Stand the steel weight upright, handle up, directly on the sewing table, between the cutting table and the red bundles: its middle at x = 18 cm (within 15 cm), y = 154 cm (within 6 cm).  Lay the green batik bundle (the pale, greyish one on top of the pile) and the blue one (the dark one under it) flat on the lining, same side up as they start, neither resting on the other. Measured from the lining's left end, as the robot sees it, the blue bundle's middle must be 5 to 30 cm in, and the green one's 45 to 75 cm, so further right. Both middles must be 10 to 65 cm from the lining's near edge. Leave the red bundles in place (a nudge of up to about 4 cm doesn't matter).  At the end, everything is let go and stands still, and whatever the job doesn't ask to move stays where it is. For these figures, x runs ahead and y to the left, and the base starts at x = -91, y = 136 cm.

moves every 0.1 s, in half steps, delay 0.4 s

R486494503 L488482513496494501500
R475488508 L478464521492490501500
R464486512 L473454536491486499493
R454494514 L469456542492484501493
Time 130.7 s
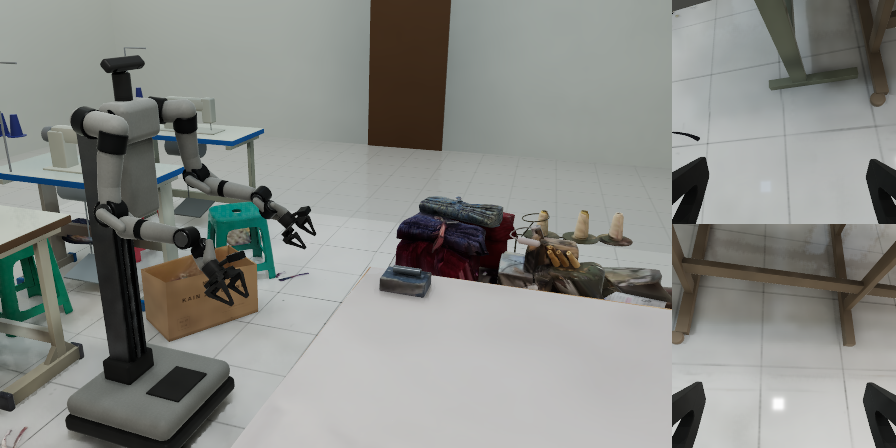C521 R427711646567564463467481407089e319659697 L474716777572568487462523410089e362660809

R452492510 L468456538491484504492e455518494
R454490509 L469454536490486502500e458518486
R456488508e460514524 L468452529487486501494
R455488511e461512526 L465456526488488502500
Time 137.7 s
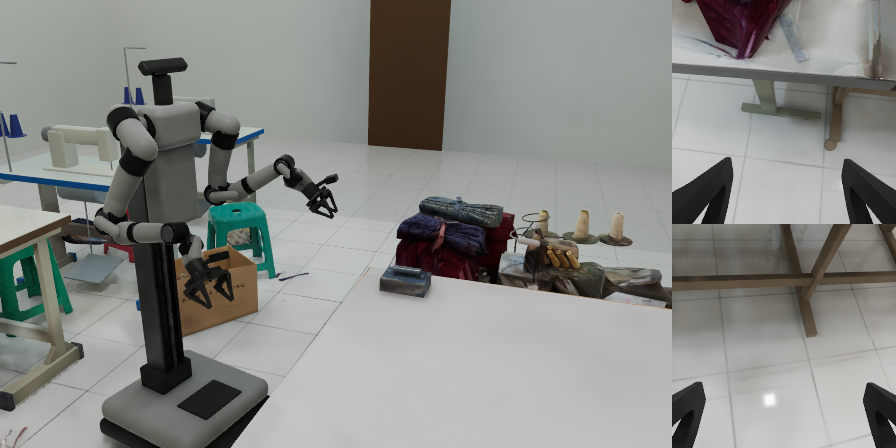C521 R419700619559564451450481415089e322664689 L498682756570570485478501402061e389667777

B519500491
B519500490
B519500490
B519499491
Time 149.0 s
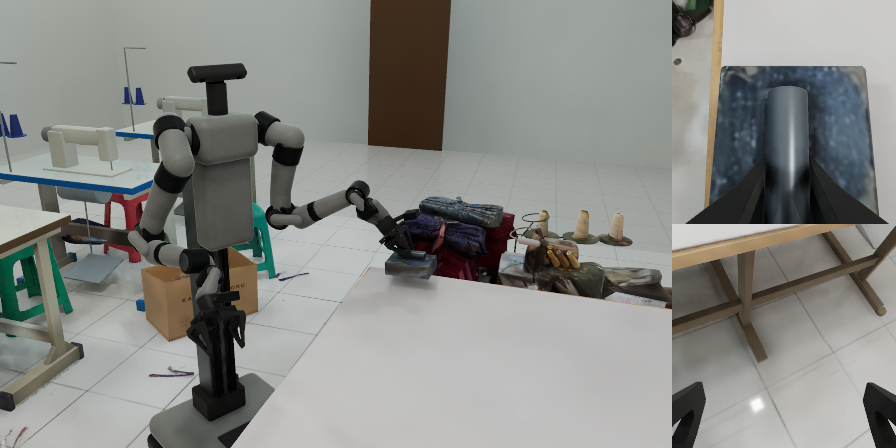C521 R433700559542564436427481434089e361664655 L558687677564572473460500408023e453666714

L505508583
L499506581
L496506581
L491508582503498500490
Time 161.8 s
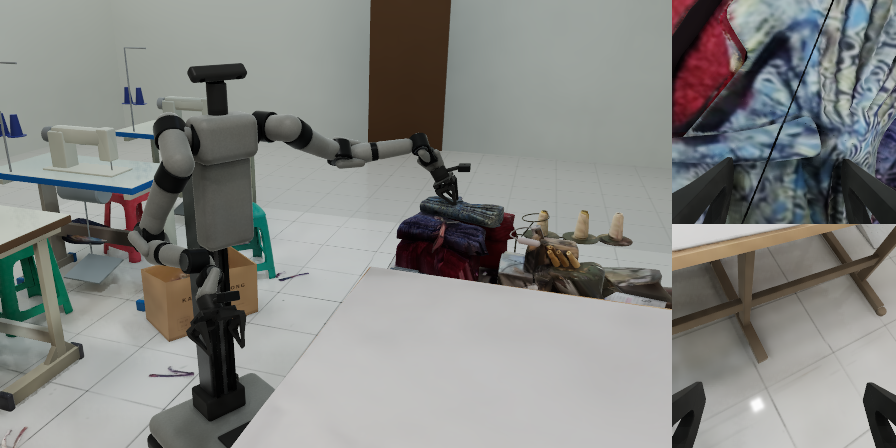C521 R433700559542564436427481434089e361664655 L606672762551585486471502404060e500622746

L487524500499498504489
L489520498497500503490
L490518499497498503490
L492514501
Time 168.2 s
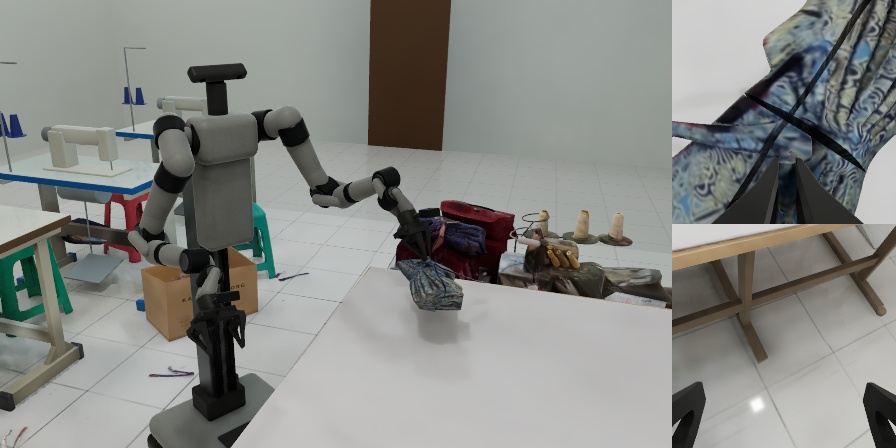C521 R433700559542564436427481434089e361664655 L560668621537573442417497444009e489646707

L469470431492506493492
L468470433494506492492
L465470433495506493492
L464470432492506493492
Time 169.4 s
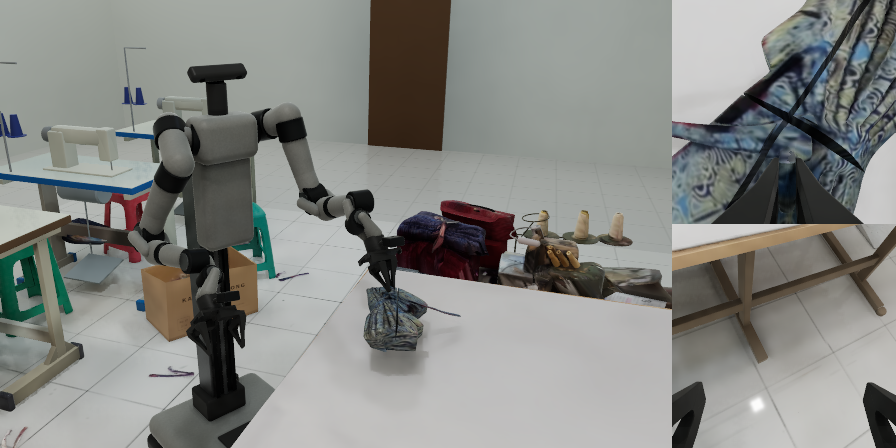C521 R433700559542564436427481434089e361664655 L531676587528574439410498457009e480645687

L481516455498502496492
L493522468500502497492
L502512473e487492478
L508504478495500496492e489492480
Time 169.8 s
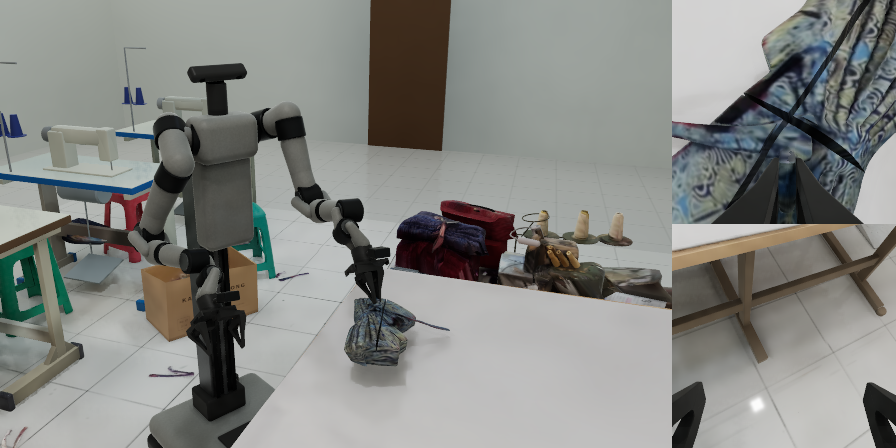C521 R433700559542564436427481434089e361664655 L523679578525574438408498460009e477643682

L503494481
L503500487
L506504490497500500492
L506506490
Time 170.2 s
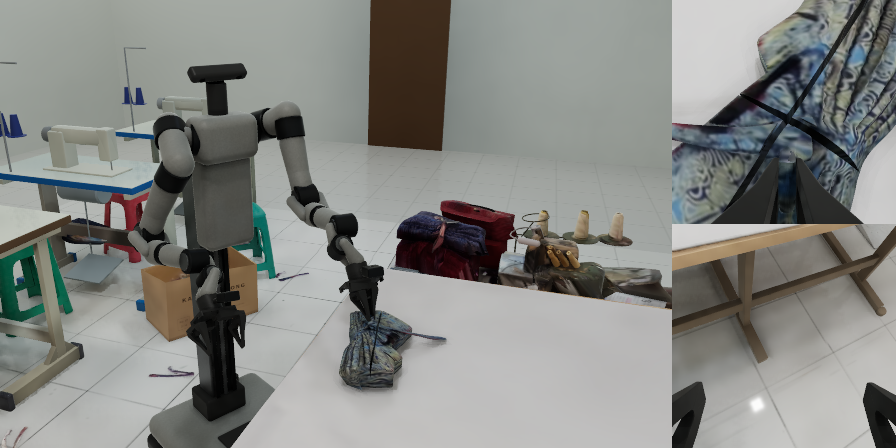C521 R433700559542564436427481434089e361664655 L520688575526576440408500461009e475642678

L506500490497502500492
L506500490
L505500491498500499492
L505500491
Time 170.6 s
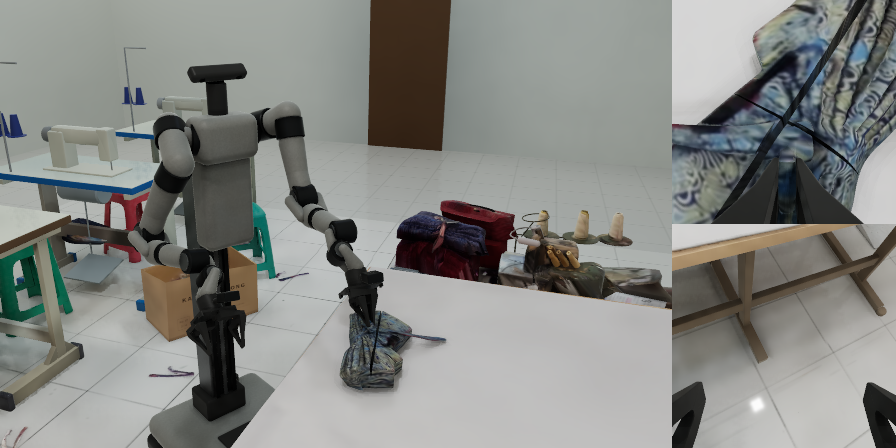C521 R433700559542564436427481434089e361664655 L520692574526576440408499460009e474641676

L507502492499500502492
L505498494
L504494495
L505492494
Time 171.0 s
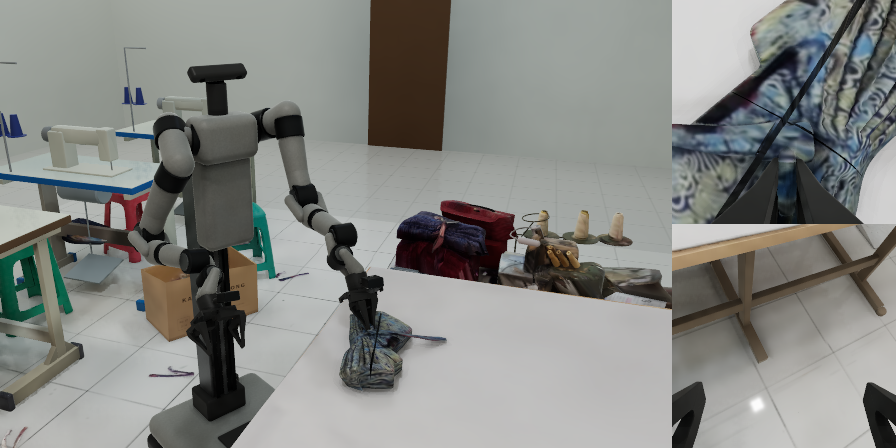C521 R433700559542564436427481434089e361664655 L520694573525576440408500461009e474641675

L505492494
L504492495
L504492495
L503494497
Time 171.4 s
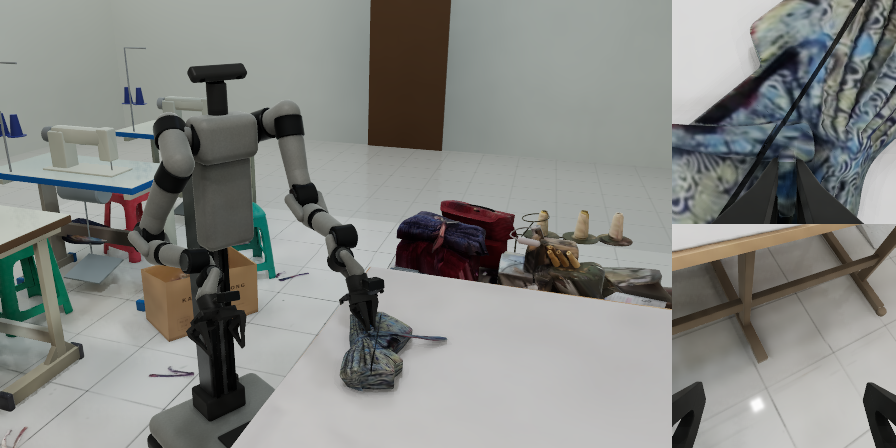C521 R433700559542564436427481434089e361664655 L520695573525577441408500460009e474640674

L503494497
L503496497
L503496500
L504496498
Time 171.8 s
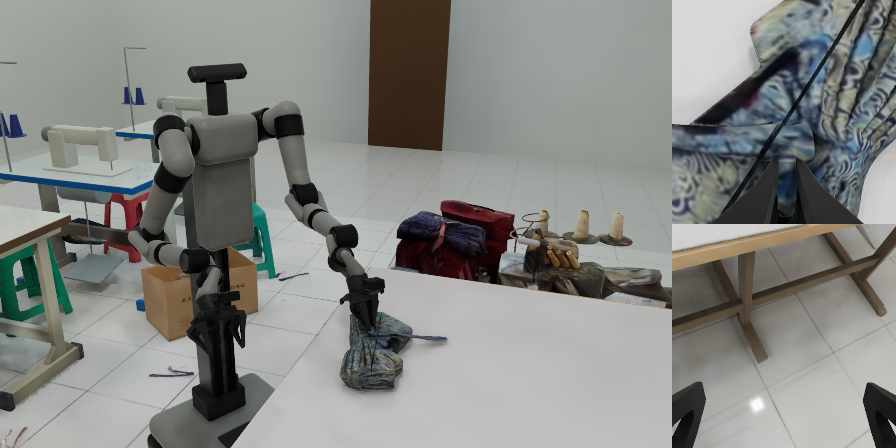C521 R433700559542564436427481434089e361664655 L520695573525576440408499460009e474640674

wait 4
L500500500500500500514
L500500500500500500514
L499500502500500500511
L497504503
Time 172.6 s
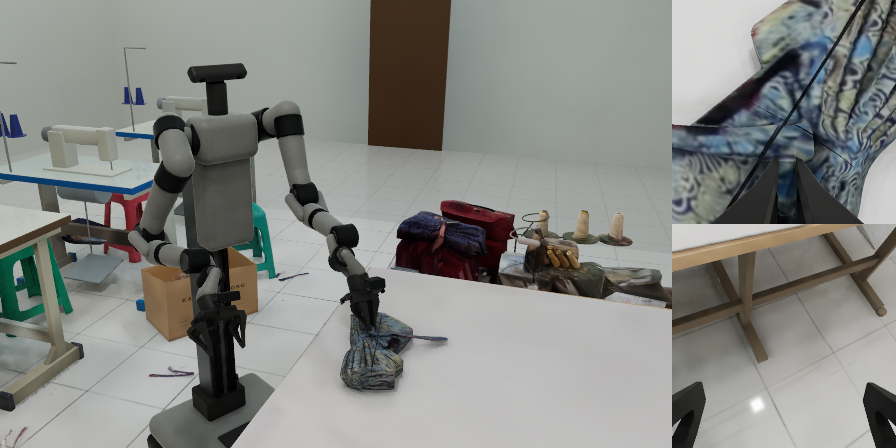C521 R433700559542564436427481434089e361664655 L521694572525576440408499461009e474640674

L497506503
L497506503
L504484514498498499517
L510460525494496498517
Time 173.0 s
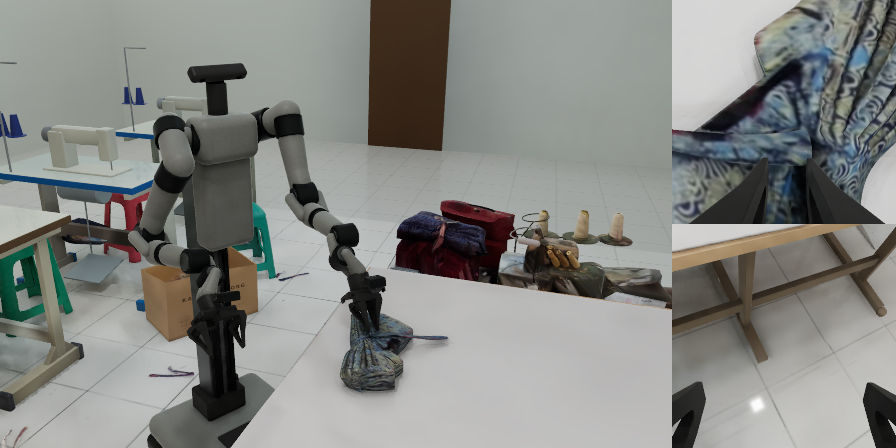C521 R433700559542564436427481434089e361664655 L521693572525575439408499461021e474639674

L520452535494496495527
L525458545494494495520
L532472554498492496515
L538484560500490497506
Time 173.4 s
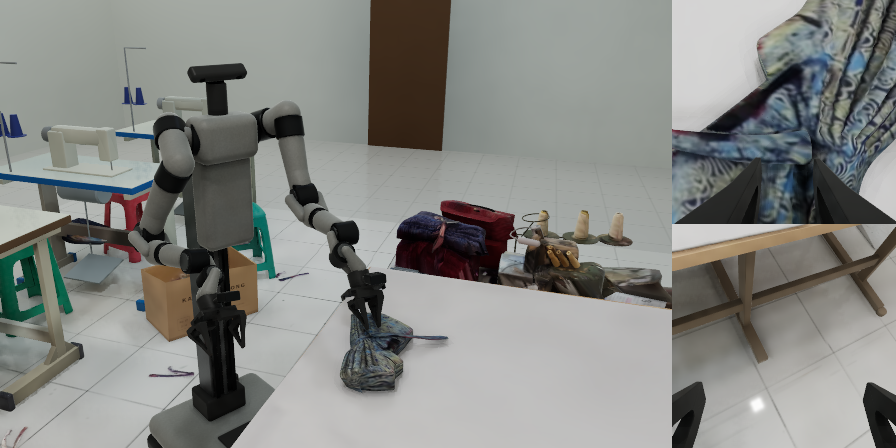C521 R433700559542564436427481434089e361664655 L522690572526574438408498460033e474641676

L546494563501486498500e495526533
L547500565501486498500e495524530
L541504562501490498500
L541504562503492500500
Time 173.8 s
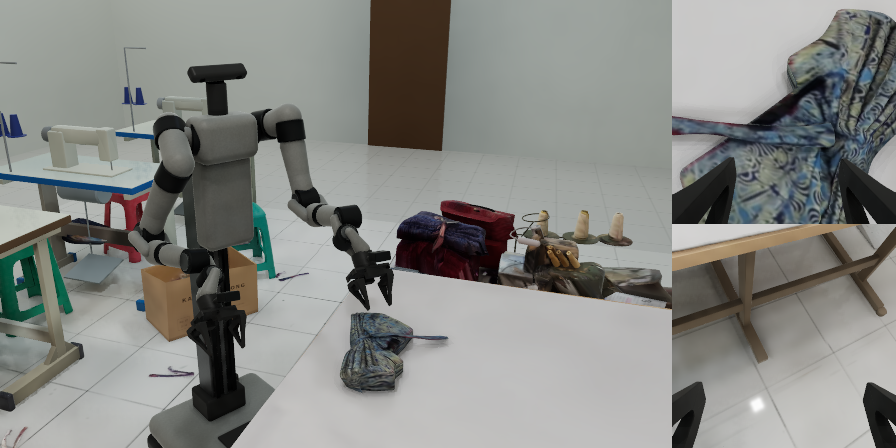C521 R433700559542564436427481434089e361664655 L526680580529570435410498457059e475647684

L544504565502490501500
L541500559502490501500
L538502557502492501500
L538502557500492500500
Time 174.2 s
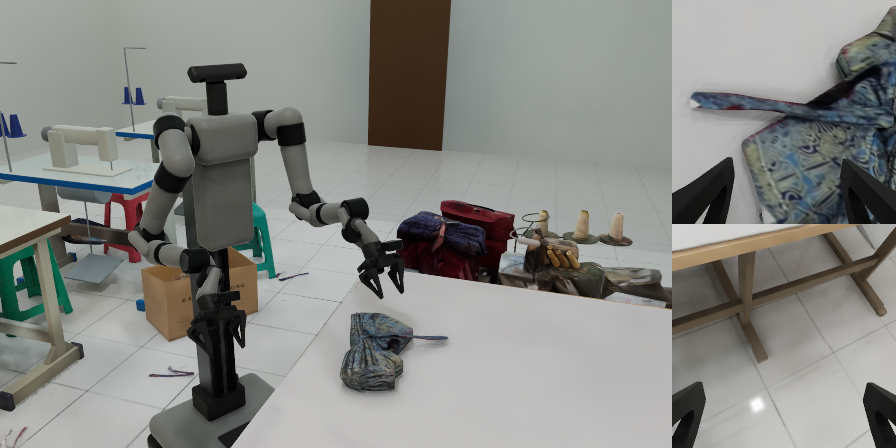C521 R433700559542564436427481434089e361664655 L536679592536569438413500450060e475650690

L540502561500490500500
L540504561502490501500
L540502558502492501500
L540500558502492501500
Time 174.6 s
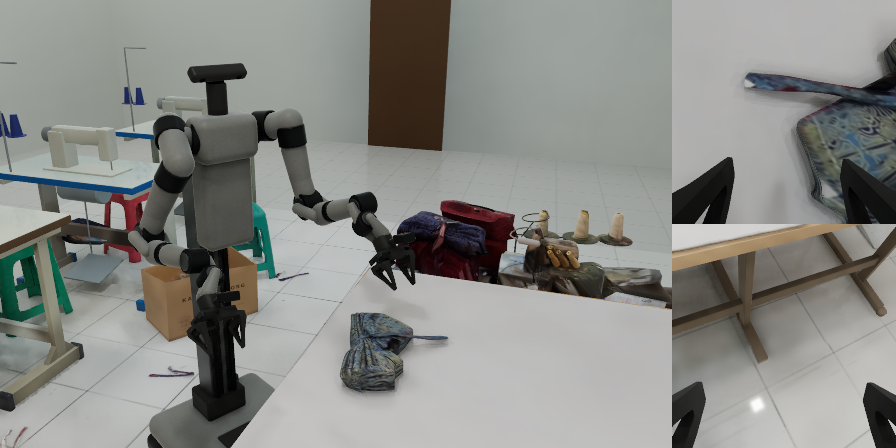C521 R433700559542564436427481434089e361664655 L545678604540570440417500444060e477652696

L538500560502492501500
L536500560500492500500
L534500561500490500500
L533502563502490501500
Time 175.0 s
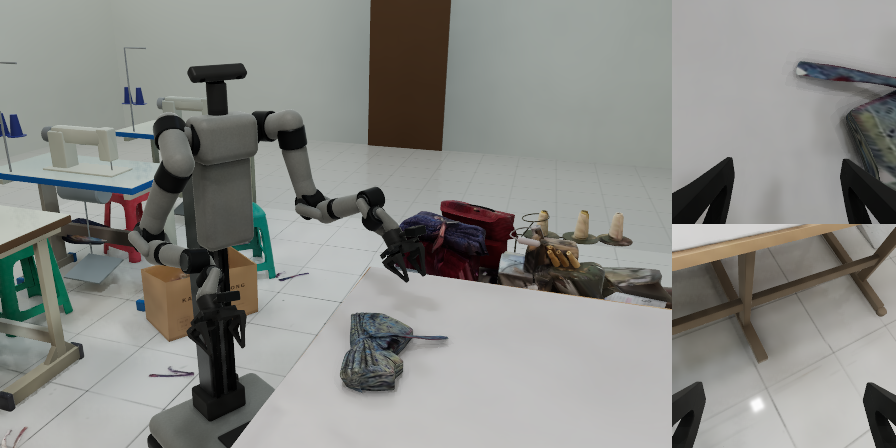C521 R433700559542564436427481434089e361664655 L553678616544570443421500438060e478653701

L531500561502492501500
L530498563500492500500
L529498565500490500500
L525500566502490501500
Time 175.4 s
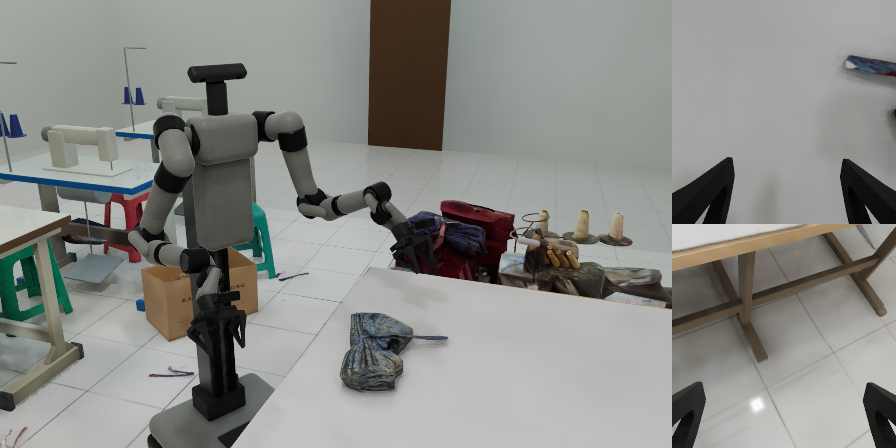C521 R433700559542564436427481434089e361664655 L562677629548570447426500432060e479654707

L523500565500492503500
L523498565502492501500
L521498568502492501500
L515496566502492501500
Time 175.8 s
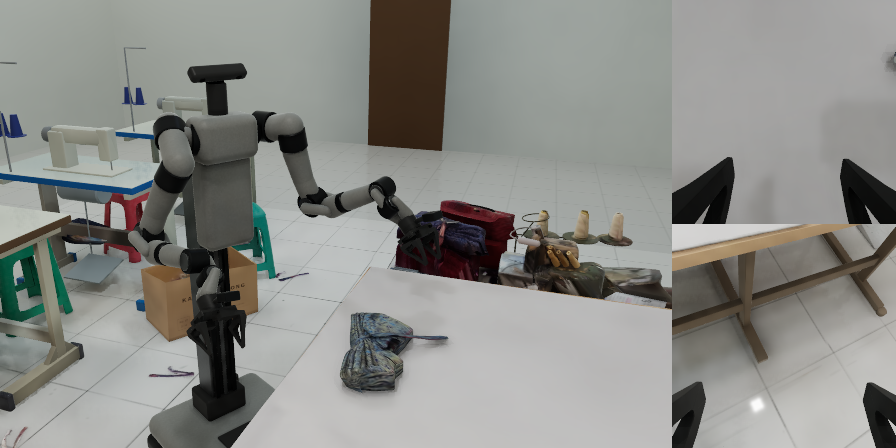C521 R433700559542564436427481434089e361664655 L568676641552569450431500428060e479655712

L514496570502492501500
L511498567500494503500
L509498569502494501500
L506498569502492501500
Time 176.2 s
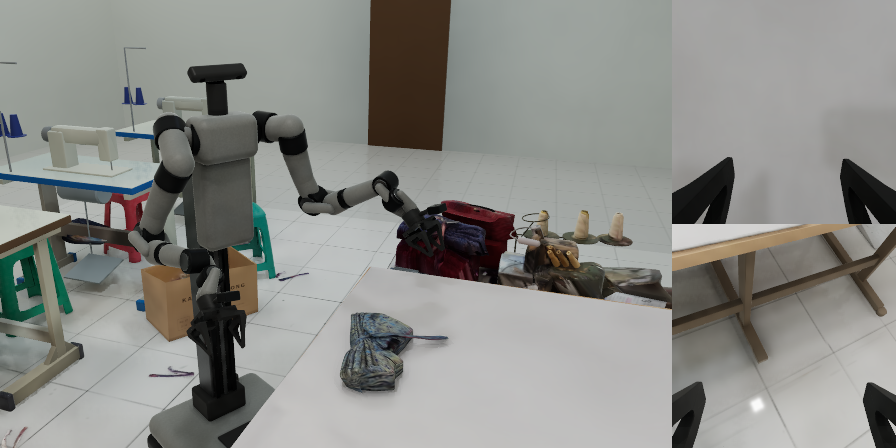C521 R433700559542564436427481434089e361664655 L574675656555570454436500423060e479655718

L504496569502492501500
L504496569502492501500
L499496568502494501500
L499496568502494501500
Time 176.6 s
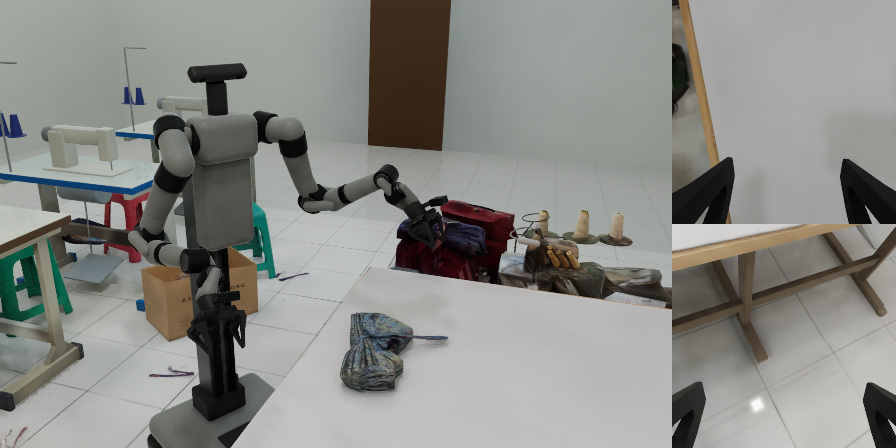C521 R433700559542564436427481434089e361664655 L576674669557570457440499420060e478656723

L498498570502492501500
L499496568500492503500
L498496567500494503500e493494539
L499496568502494501500e493492542
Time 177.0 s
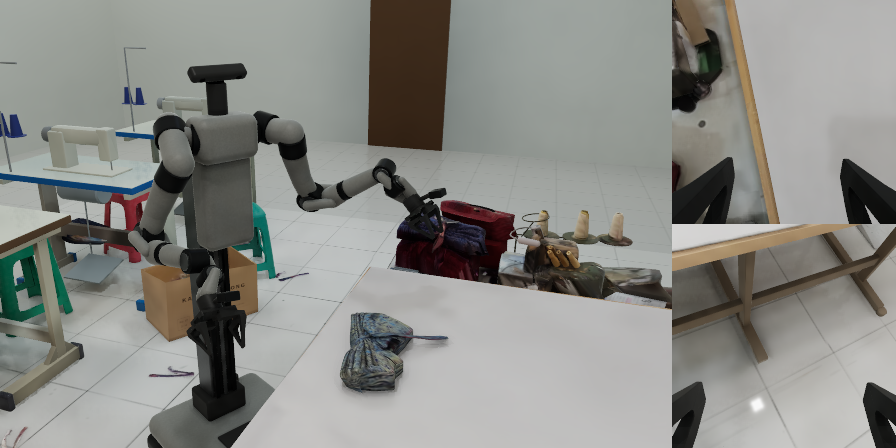C521 R433700559542564436427481434089e361664655 L577672683559571461445499416060e476656729

L504500572504492501500
L505500573504490501500
L504502569502490504500
L504504569502490504500
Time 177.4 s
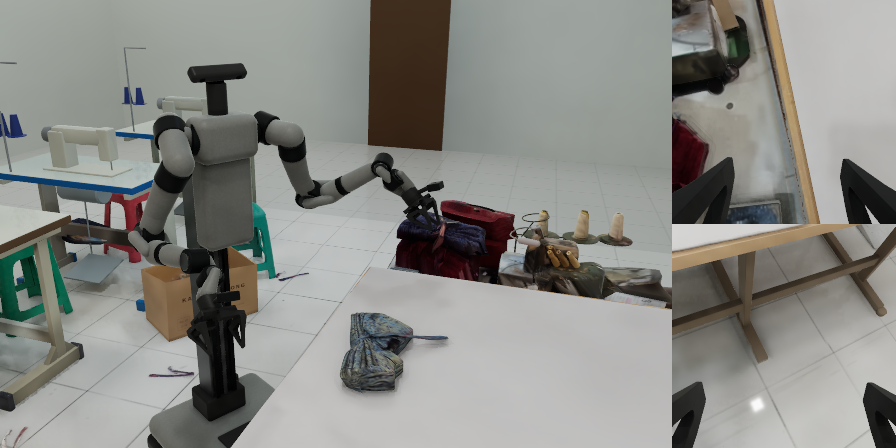C521 R433700559542564436427481434089e361664655 L577671697560571463449498414060e474656735

L504506569502490507500
L505506571503490508500
L506506569503490508500
L508506567502490507500
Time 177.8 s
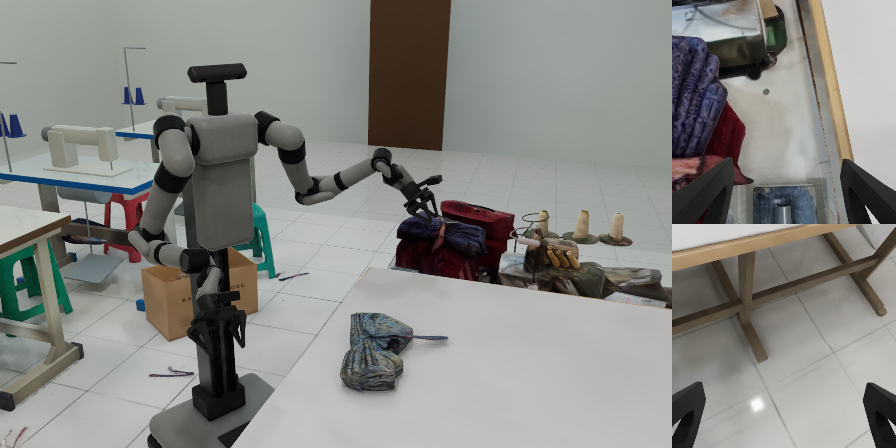C521 R433700559542564436427481434089e361664655 L579670713562572470457500410060e473654742

L508508570503488508500
L508510570503488508500
L504504541502492504500
L506504536502494504500
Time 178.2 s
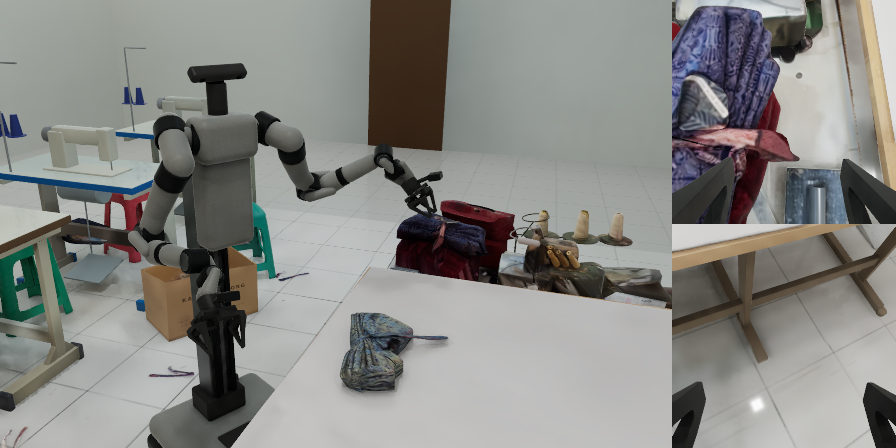C521 R433700559542564436427481434089e361664655 L580671728561576476464499407060e474651745

L506506542503492505500e510482519
L508504546503492505500
L505500531504494501500
L503502524503496503500
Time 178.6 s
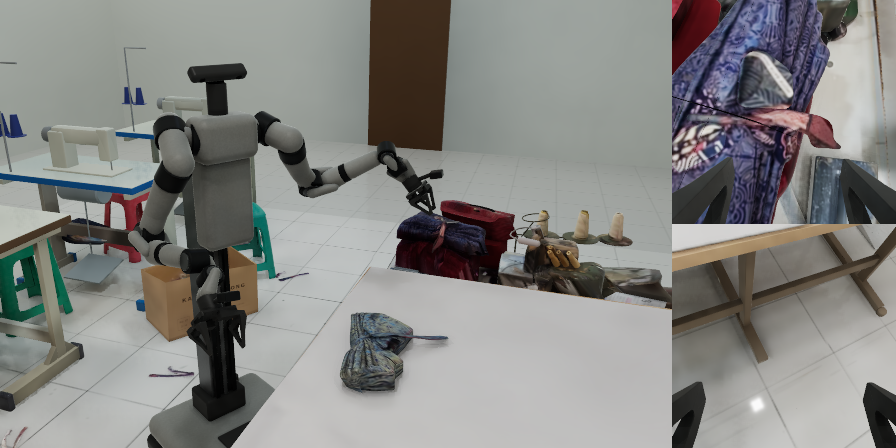C521 R433700559542564436427481434089e361664655 L581672737559578480469498405060e475649748

L505502525
L503502527503496503500
L504500520
L504500517502496501500
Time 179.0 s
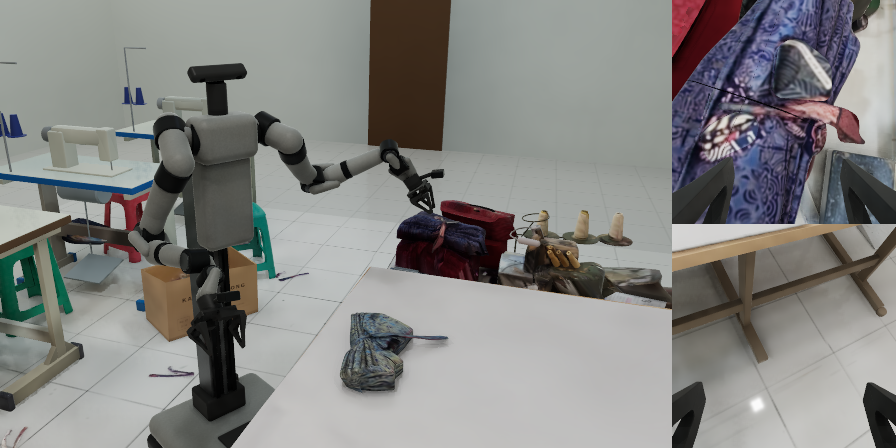C521 R433700559542564436427481434089e361664655 L582673743557580483473499404060e477647751

L504498517
L503498518502496501500
L504498520
L504498511
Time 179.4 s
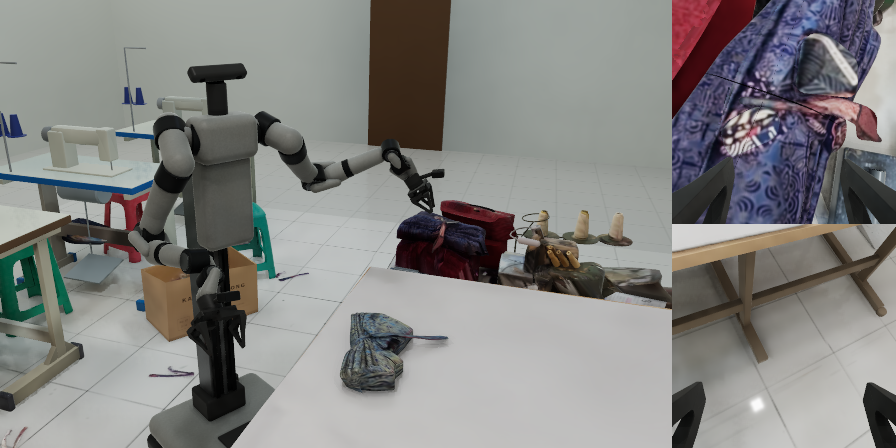C521 R433700559542564436427481434089e361664655 L583674748556582485476499403060e478645752

L503496505
L503496503
L503496503
L503496503
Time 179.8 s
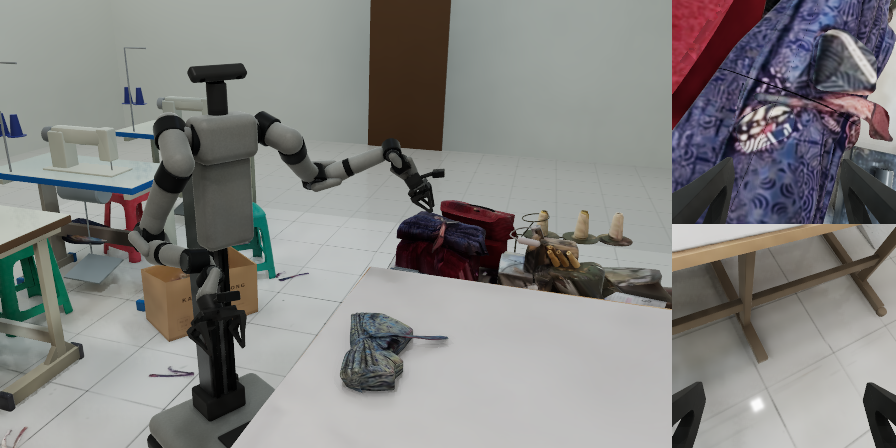C521 R433700559542564436427481434089e361664655 L583675750555582486477499403060e478645752

L502496504
L502498501
L502498501
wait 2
L503506500500500503500
L507510498
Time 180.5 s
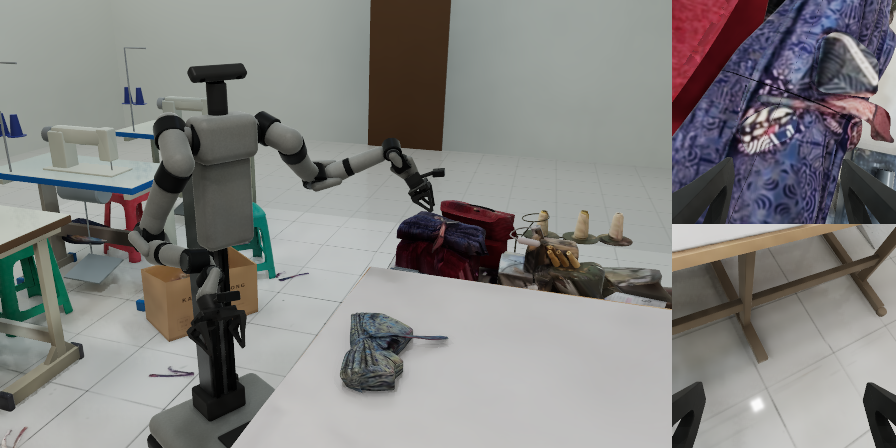C521 R433700559542564436427481434089e361664655 L583674750555582486477499403060e478644752

L508512497502500504500
L509512492
L510510495502500504500
L508510497503500505500
L508510497
L510510495502502504500
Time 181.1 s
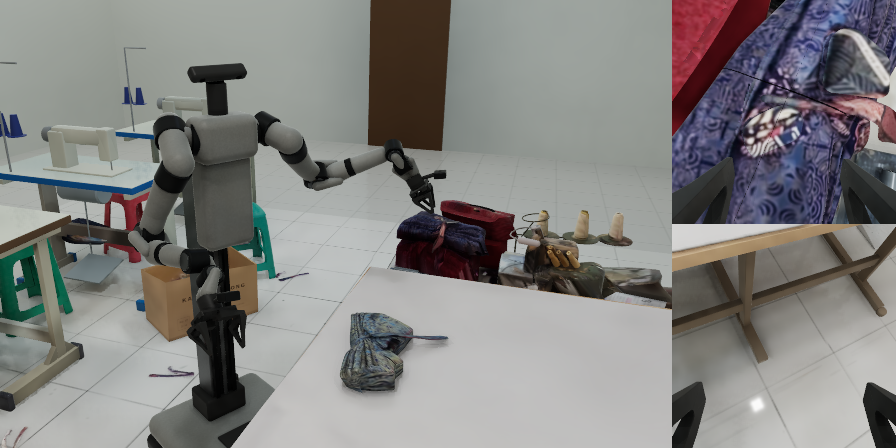C521 R433700559542564436427481434089e361664655 L584676751554583487478499402060e480644752

L508512497503502505500
L508510497
L507510495502500504500
L505512497
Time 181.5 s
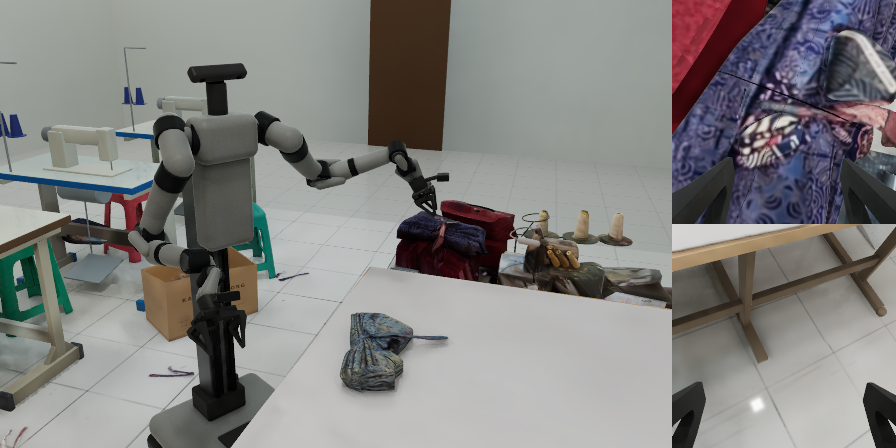C521 R433700559542564436427481434089e361664655 L586678751551585488478499402060e482642751

L505512497
L504512498
L501514496e499496507
L500516497e499496507
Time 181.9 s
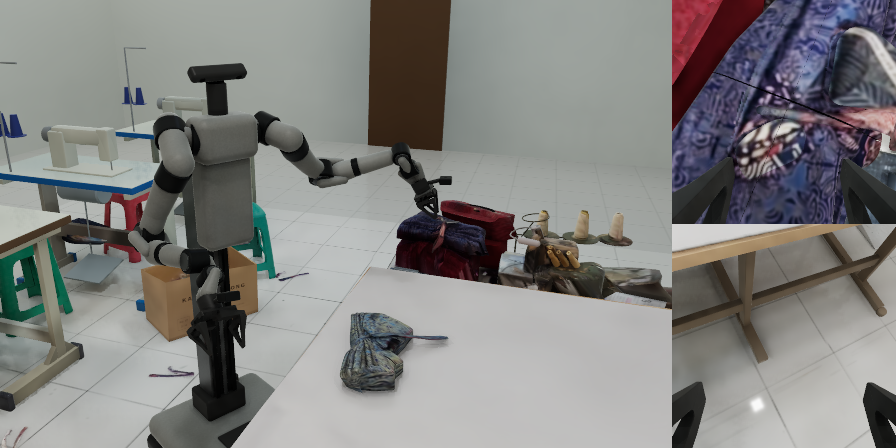C521 R433700559542564436427481434089e361664655 L587681750549587488478500403060e484641751

L497518500
L496518502
L497520500
L497520500
